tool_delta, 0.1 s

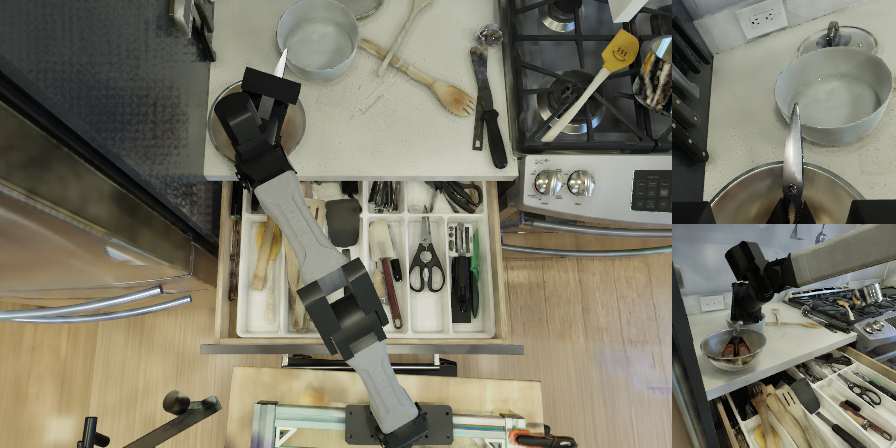R -134 892 434, 5 48 88, 95 25 -19, 25. Camera 1022, 1 97 23, 100 -1 0

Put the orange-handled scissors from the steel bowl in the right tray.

R480504508494498498501
